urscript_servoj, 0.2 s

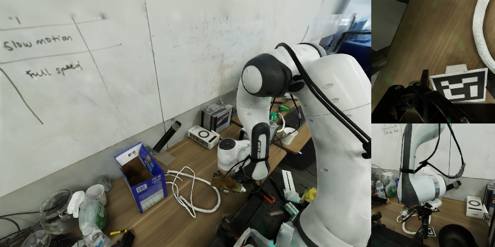R joints -10 39 -8 -144 -72 179 117, 328 -47 38, -10 -6 -99, 87 49 -12, 71. Camera 109 394 836, 63 -49 -60, -63 -77 -3
servoj([-0.1669, 0.6766, -0.1315, -2.5179, -1.2601, 3.1316, 2.0493])
rq_move(41)

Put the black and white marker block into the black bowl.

servoj([-0.4600, 0.2632, 0.1565, -2.7756, -0.8640, 2.9297, 1.6007])
rq_move(161)
